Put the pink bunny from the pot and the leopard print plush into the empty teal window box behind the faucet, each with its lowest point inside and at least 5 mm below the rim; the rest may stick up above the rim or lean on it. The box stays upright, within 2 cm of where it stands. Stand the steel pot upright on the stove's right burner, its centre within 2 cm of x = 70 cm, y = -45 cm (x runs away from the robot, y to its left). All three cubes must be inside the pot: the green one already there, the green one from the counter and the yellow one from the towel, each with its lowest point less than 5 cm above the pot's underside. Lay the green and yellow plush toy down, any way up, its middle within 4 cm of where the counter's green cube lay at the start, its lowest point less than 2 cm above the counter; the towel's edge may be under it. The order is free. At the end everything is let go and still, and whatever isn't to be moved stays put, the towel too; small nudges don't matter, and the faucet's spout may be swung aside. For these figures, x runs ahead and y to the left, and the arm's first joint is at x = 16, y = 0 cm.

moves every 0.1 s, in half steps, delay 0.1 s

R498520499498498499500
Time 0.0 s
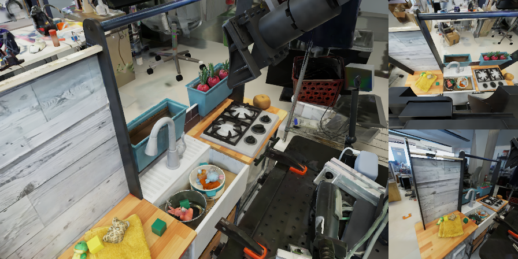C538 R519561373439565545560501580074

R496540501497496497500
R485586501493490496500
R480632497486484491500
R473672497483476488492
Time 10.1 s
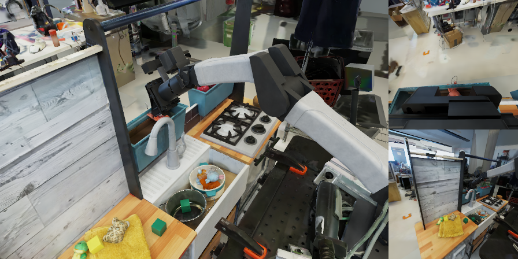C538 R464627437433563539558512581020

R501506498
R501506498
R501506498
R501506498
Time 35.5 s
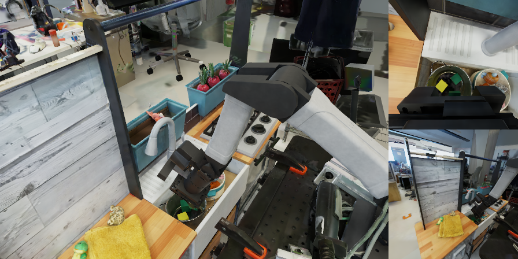C538 R497675383465588530544487589026

R487522508
R489514507
R494506504
R494502504
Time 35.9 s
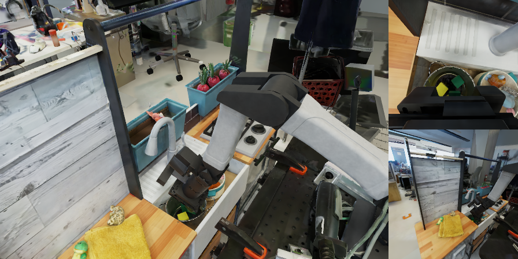C538 R495679384464588530544487589026

R496498505
R497498503
hold
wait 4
R499500502500500500518
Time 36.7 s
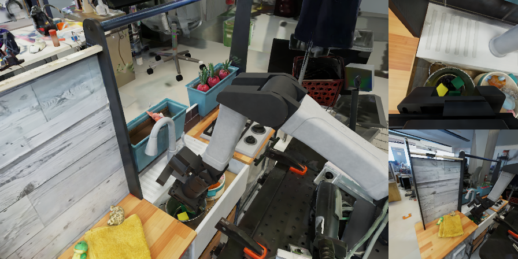C538 R495678384463588531543487589026

R500500500500500500518
R500500500500500500517
hold
hold
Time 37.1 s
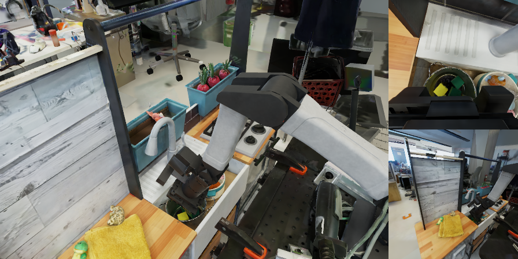C538 R495678384463588531543487589043

hold
R492466506503500503500
R482430509506500508500
R489388502504500508500
R493348496504500506500
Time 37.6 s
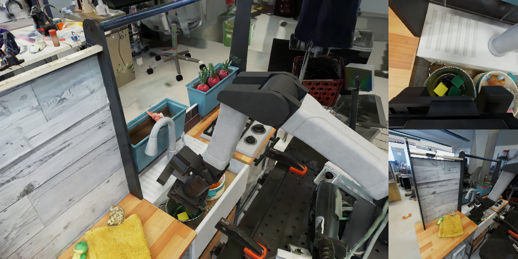C538 R496675383464588530543487589043

R469340473506506515500
R450354447506512519500
R428392406504520525500
R416420381503526528500
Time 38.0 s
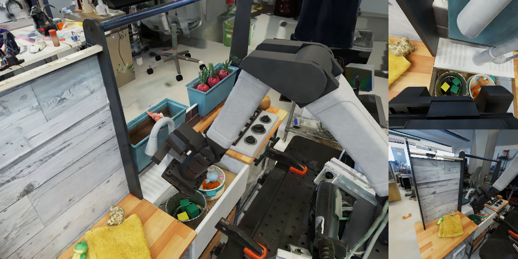C538 R488653378457584534546488588043

R398432377504534533505
R384430387506540538505
R378434399507544541505
R376444405508546539500
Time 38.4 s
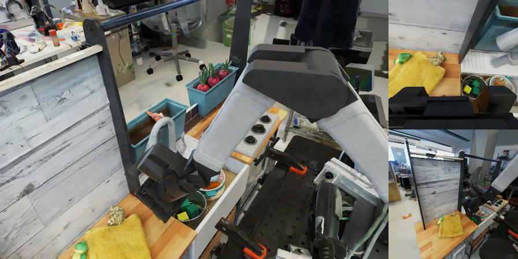C538 R470646355448576540555494583048

R387464409506546534500
R401486412505546529500
R413496426506542527500
R417494440506538527500
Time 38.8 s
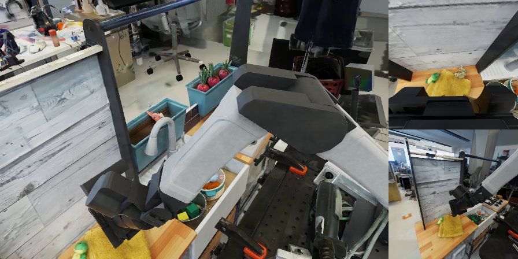C538 R450642338443566550567502574048

R428496463505532523500
R439502479504526518500
R453510495504520512505
R466518501504516508505
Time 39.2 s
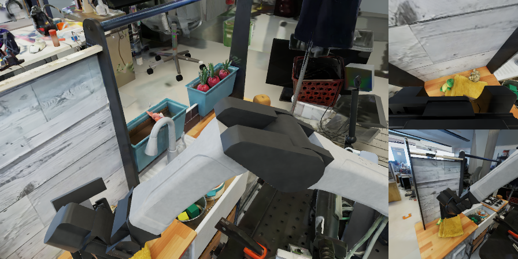C538 R437642333443559557574508566050

R476518502503510503500
R482518502503508503500
R489512502502506501500
R493510502502506501500
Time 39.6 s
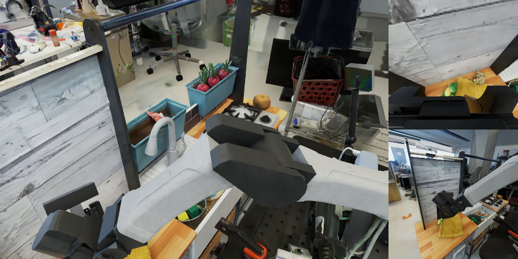C538 R433645333443558559576508565053

R498506499
R503504499
R504504499
R504504499
